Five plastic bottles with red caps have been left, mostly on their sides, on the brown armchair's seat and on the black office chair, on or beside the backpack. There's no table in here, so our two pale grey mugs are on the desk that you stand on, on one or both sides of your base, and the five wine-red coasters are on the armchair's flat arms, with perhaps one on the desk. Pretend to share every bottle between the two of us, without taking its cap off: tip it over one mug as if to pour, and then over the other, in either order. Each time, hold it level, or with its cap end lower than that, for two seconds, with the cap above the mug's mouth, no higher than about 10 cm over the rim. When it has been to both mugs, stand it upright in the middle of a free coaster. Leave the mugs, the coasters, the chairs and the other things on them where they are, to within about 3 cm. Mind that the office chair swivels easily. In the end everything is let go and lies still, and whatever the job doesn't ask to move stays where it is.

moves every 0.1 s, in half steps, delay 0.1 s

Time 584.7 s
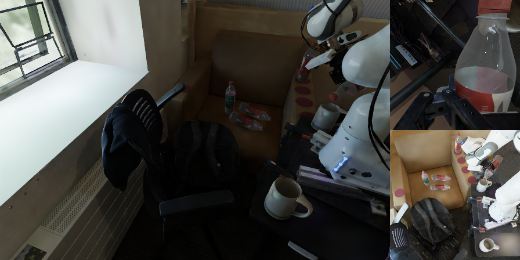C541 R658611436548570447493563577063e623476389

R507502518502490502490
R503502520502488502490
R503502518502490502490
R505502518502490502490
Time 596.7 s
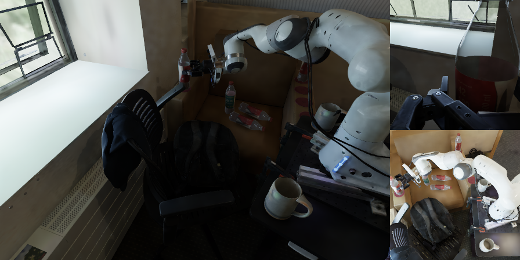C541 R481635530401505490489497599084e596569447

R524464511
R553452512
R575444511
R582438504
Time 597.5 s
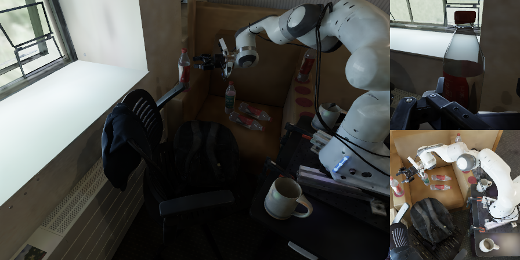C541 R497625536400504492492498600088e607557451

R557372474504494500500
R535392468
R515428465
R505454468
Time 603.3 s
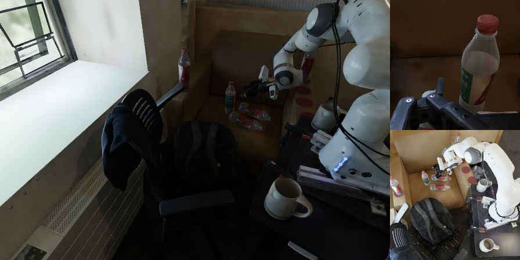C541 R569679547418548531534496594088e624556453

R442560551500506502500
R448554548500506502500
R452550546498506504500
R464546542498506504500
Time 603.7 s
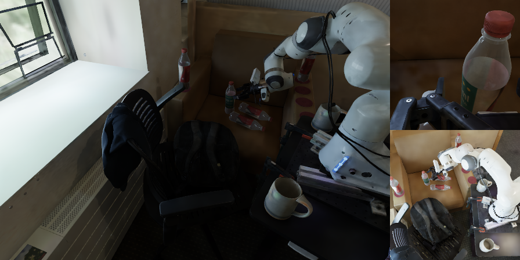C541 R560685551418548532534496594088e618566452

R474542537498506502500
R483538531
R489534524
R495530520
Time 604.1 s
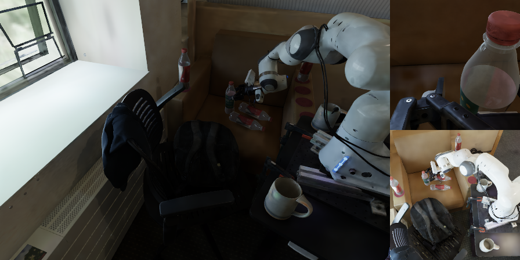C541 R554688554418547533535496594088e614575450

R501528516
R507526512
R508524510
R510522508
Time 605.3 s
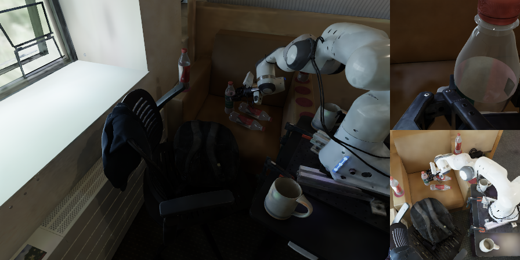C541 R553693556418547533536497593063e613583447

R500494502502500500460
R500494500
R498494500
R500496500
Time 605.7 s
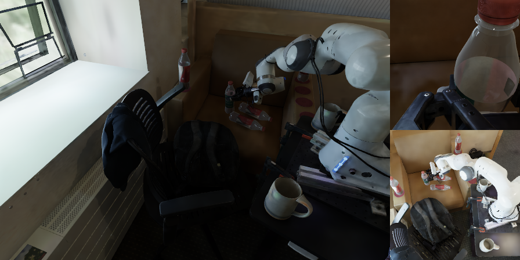C541 R554693557419547534537497593063e613583447

R500496500
R500480498
R500466496
R501432486500492500490
R501404472498486500490
R500372452498476500490
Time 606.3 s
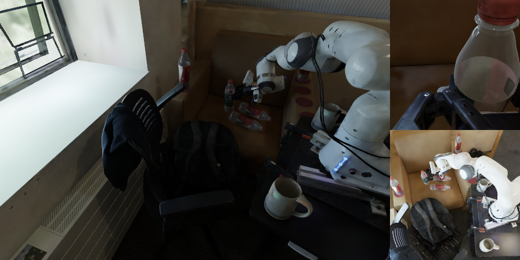C541 R553690557418547534536496593063e613581448

R499350430496468500490
R500342410494462500490e515296515
R508382418494472500490e510338506
R512386407494470498490
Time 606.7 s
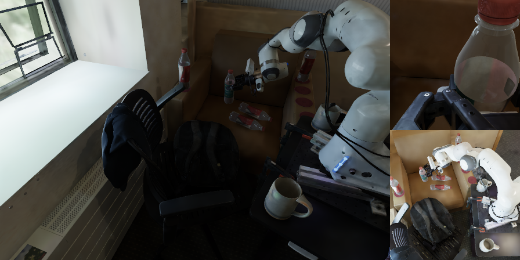C541 R551673555415546525525494597063e615563452

R514386399494466496490
R509372391494460496490
R509356391494458496490
R511348391494456498490
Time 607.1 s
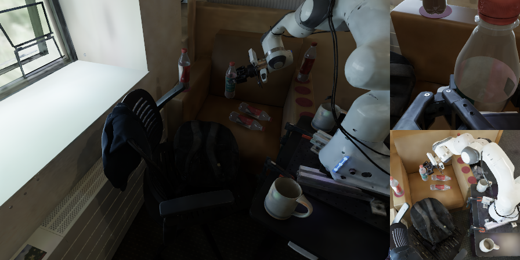C541 R549655544411546508506494600063e616544451

R514388413492470496490
R516398417492474496490
R514404417492474496490
R513416423492476496490
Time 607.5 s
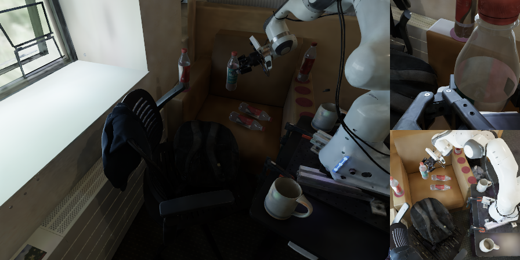C541 R549638535412546493488493599063e617530448

R511424435492480496490
R512446453492488496490
R513468465492494496490
R513482473492498498490
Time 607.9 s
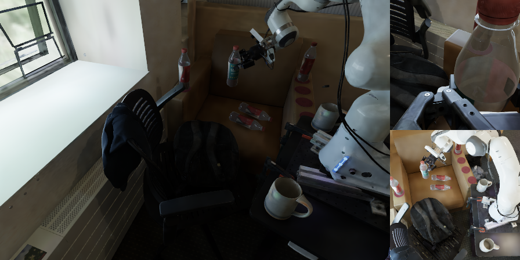C541 R549629529413546484478493597062e617523446

R513490477492498498490
R513490479492498498490
R511488481492500498490
R509488486494500498490
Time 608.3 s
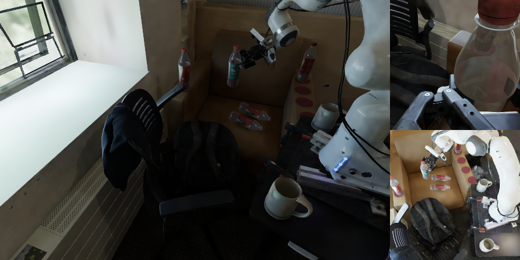C541 R549628527413546483477494597062e617523445

R506488490
R502490496
R498494498
hold
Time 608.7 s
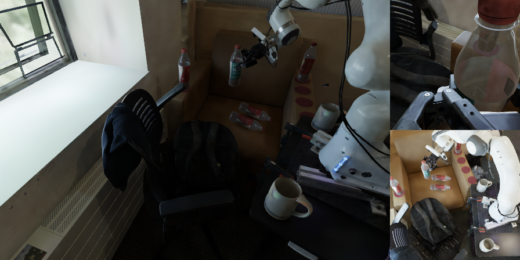C541 R551627526414547481477497597062e617521445

hold
R500504502
R500504504
R500502506
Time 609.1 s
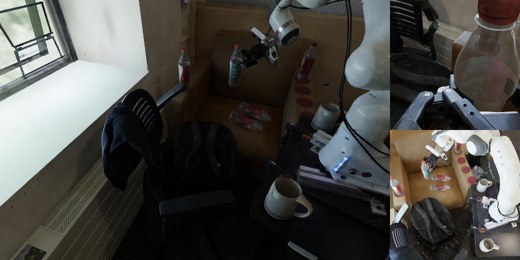C541 R551626525414547481477497597062e616520444

R498502506
R498502506
R498502506
R498502506
R488502495500498500490e494500500
R458502464494490496490e482494495
R414500414488476491490e459486488
R365500348479460483490e433472475
R332498277471444473490e408458460
R374496317479456475490e428460463
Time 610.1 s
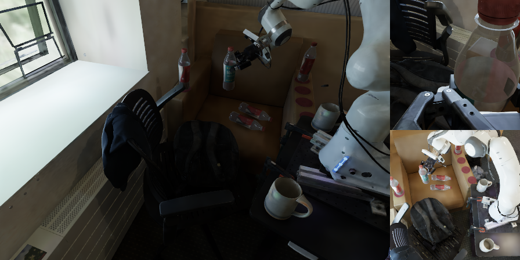C541 R538627513418547468466504594062e611519443

R378490275479446467490e420448447
R394488226478436457490e415438430
R434488281482448465490e439446443
R438486226484438455490e425438421
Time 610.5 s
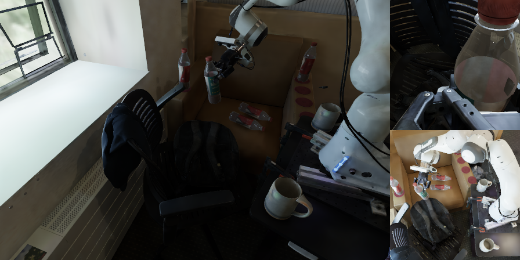C541 R516627479439552441442522579062e597515436

R466484179490424442490e420430399
R491486248494440452490e442442416
R516482213501428442490e437434393
R561480197513416433490e442428372
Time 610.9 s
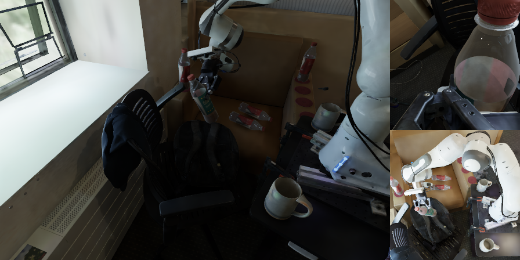C541 R507627441471556422428541556062e586509427

R566482273514434447490e464440399
R596478260526424445490e467434375
R636474272540414442490e480430359
R621478339534432454490e493442390
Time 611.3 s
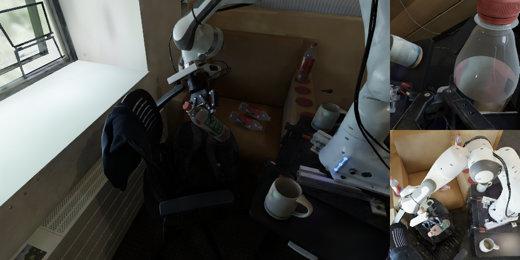C541 R514626396524561424427563527062e576501409

R641474344548422456490e505438374
R661468371560414459490e520436365
R682462392576402463490e536432354
R679456418585396474490e553432348
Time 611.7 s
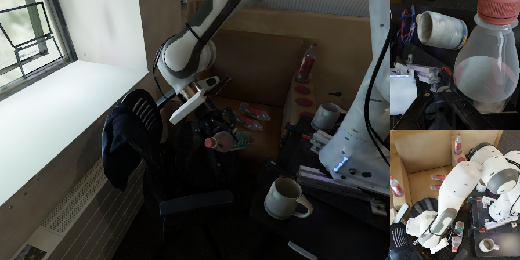C541 R531624372561562451435575515062e573495393

R656450453588398490490e572434357
R626444489584402504490e587438376
R593444516577412515490e592446402
R561446529565422521490e589454424
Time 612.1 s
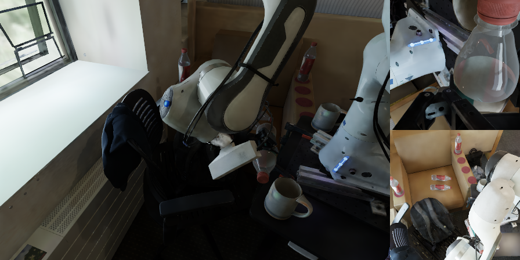C541 R557619358577559523437576514062e579487370

R536450535553434522490e582464444
R517458531539448520490e568472461
R503466526527464517490e551478478
R495476520515478511490e536484490
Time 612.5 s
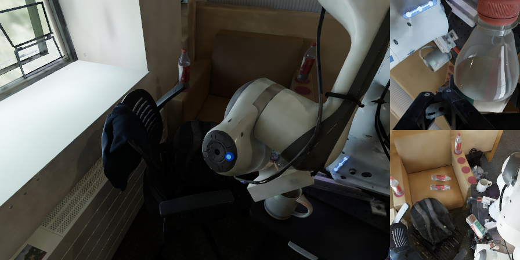C541 R565614360559554560427567512062e588483361

R491480516506486508490
R489484513504490504490
R488486511502492504490
R488488509502492504490
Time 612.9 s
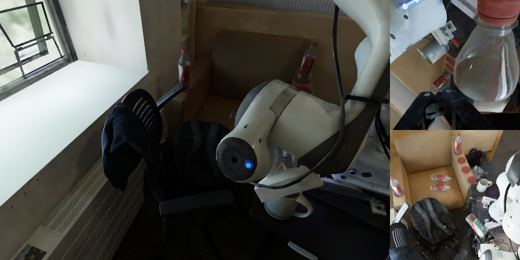C541 R566613362555553564424565511062e590482359

R488488509502492502490
R490490506502492502490
R494492502
R498494500
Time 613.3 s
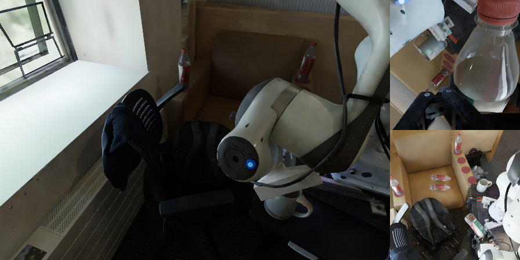C541 R564612363553553566423563511062e591481359

hold
hold
hold
hold
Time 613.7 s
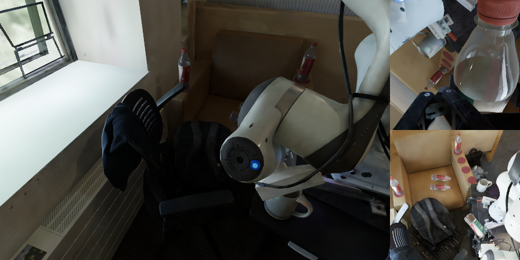C541 R564611363552553567423563509062e592481359

hold
hold
hold
hold
hold
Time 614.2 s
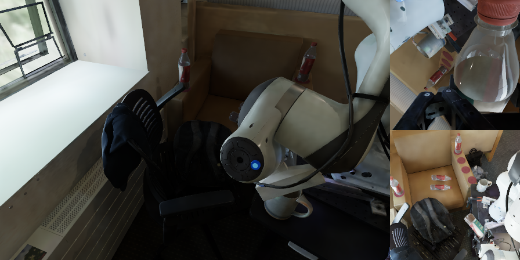C541 R564611363552553567423563509062e592481359

hold
hold
hold
hold
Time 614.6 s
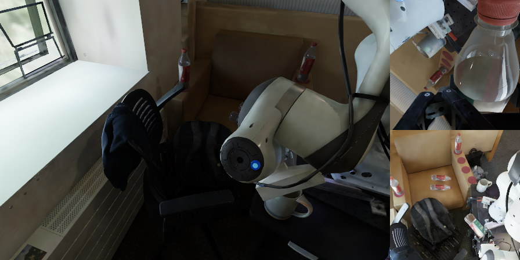C541 R564611363552553567423563509062e592481359

hold
hold
hold
hold
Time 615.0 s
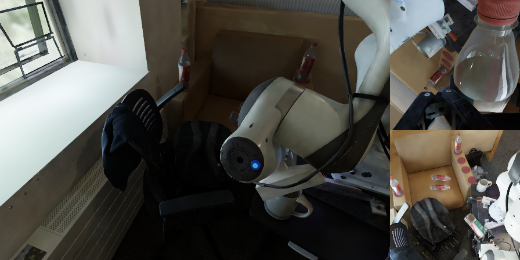C541 R564611363552553567423563509062e592481359

hold
hold
hold
hold
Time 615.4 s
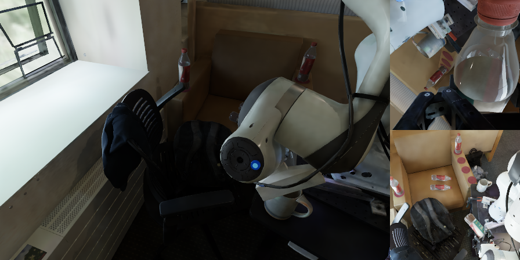C541 R564611363552553567423563509062e592481359

hold
hold
hold
hold
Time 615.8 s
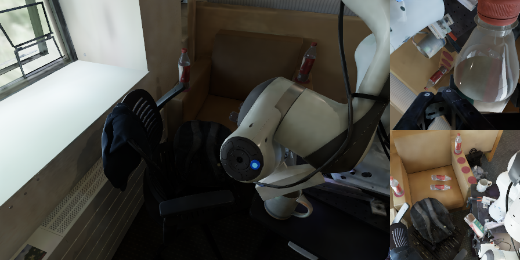C541 R564611363552553567423563509062e592481359

R497504518500504500490e496500506
R487506577504510498490e491502520
R487510663508520496490e484502545
R507512756512532491490e479502571
R517514711508528492490e485502561
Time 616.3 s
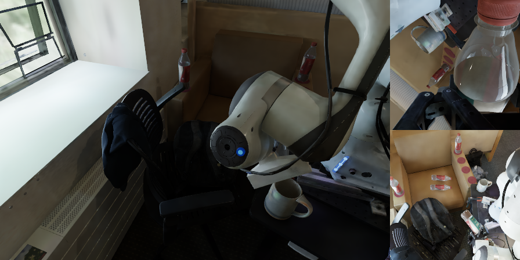C541 R562610376555550567424564515062e591481362

R563518748505534488490e489502577
R624516773503538484490e500502590
R609514707501528488490e505500570
R676512723497536484490e518500585
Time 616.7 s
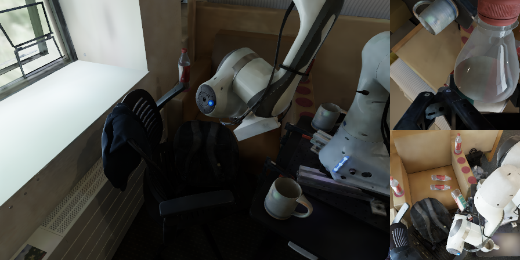C541 R568610411568542559432567530062e589482372

R737506706493538480490e534498591
R692506646493528484490e531498567
R744508624487534483490e543498572
R762506583483534483490e551498566
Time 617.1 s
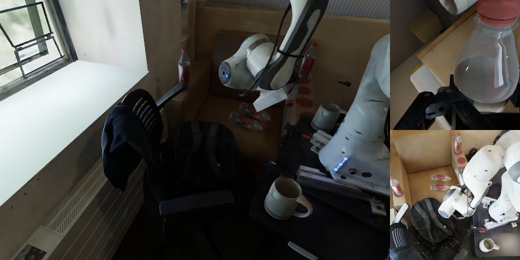C541 R598609445584533544448574543062e592482386

R698508550485522489490e540498546
R705510523484524491490e546498542
R676510500484520495490e543496532
R640510490486516497490e537498524
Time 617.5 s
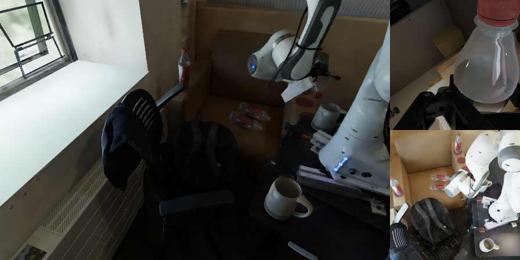C541 R636608457593526525465582546062e599481395

R586514488490510500490e527498515
R536516490494504504490
R504516496496498506490
R494514496496496506490
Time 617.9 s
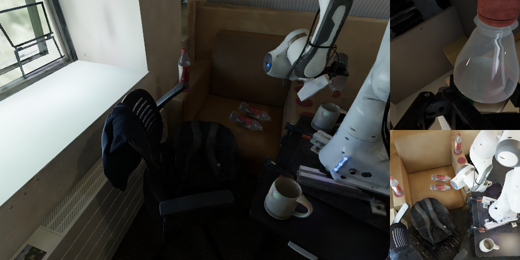C541 R651608456596524517471585545062e603481398

R494514496498496506490
R494514496498496506490
R496512496
R500506498
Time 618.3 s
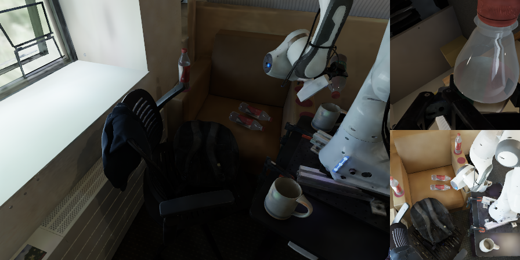C541 R650609456595525518469585543062e603481398

hold
hold
hold
hold
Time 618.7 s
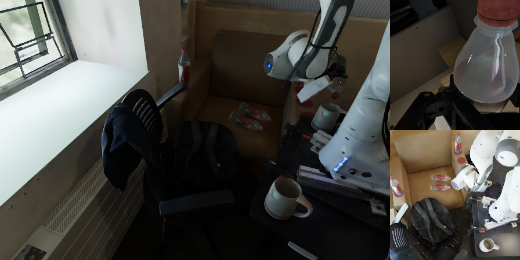C541 R651610456595526518468585542062e603481398

hold
hold
hold
hold
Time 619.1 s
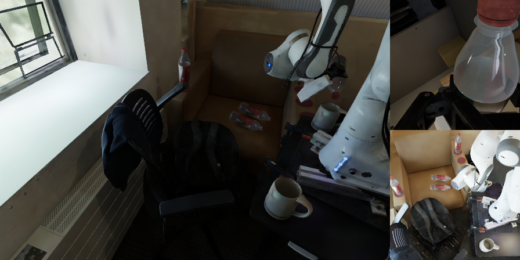C541 R650609456595527518468584543062e604481398

hold
hold
hold
hold
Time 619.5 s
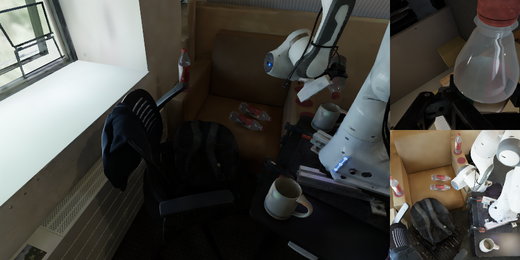C541 R650609456594527518467584543062e604481397

hold
hold
hold
hold
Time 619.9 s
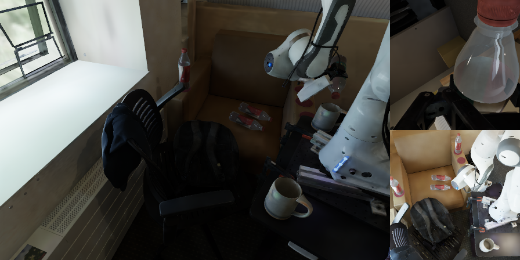C541 R650609456594527518467584543062e604481397

hold
hold
hold
hold
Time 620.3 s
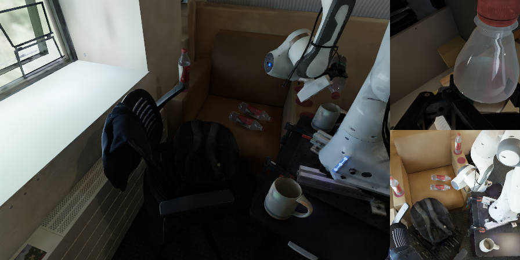C541 R650609456594527518467584543062e604481397

hold
hold
hold
hold
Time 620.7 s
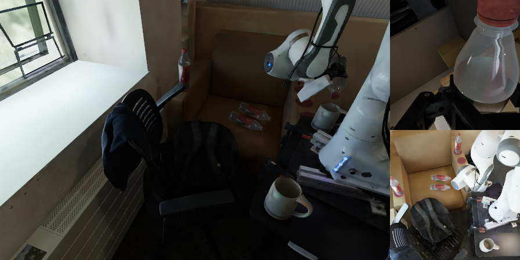C541 R650609456594527518467584543062e604481397

hold
hold
hold
hold
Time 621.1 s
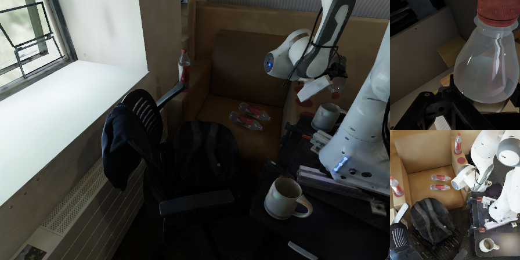C541 R650609456594527518467584543062e604481397

hold
hold
hold
R498502508498498498490e492504506
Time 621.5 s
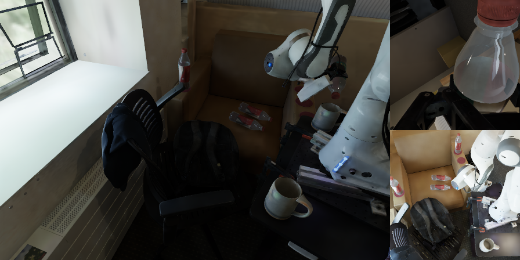C541 R650609456594527519467584543062e604481398

R497510532492490498490e485510515
R493522568482480497490e471518527
R491536611470468497490e456530544
R488550651458456494490e441544561
R490558683445444486490e427560573
